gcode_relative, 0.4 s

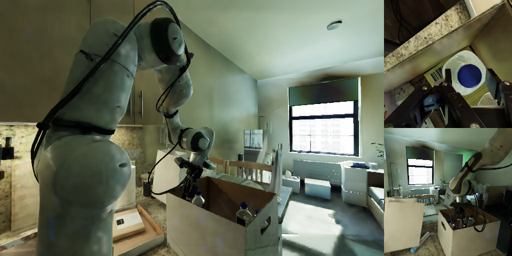R 446 115 218, -29 21 -93, 61 79 -1, 48. Camera -105 -336 541, 80 59 1, 59 -80 -1

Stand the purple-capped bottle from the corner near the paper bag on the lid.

G91 G1 X-0.5 Y0.5 Z-0.4 A0.3 B-0.2 C0.1 S4.1
